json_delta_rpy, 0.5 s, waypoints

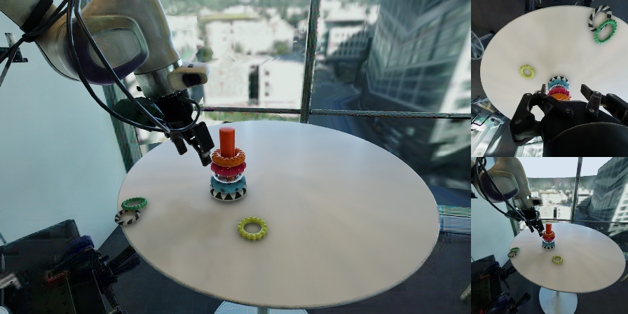R 465 23 148, 24 -2 -97, -11 99 -5, 88. Camera 223 -436 420, 55 69 -47, 78 -63 -3

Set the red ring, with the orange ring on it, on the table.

{"arm": {"position": {"x": 30.2, "y": 11.6, "z": -30.0}, "rotation": {"roll": 3.6, "pitch": -6.2, "yaw": -2.1}}}
